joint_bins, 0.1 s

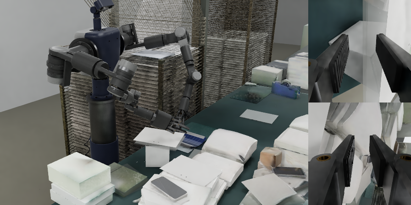R joints -12 77 -28 -106 -3 61 20, 542 -78 196, 76 47 -45, 43 16 89, 18. L joints -14 82 60 -81 142 30 35, 476 11 145, -1 -75 -66, -1 -66 75, 31. Camera 943 -1677 951, -32 88 -34, 94 34 0

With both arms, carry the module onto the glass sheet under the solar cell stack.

128 125 124 127 119 124 132 65 128 128 128 128 128 128 128 112
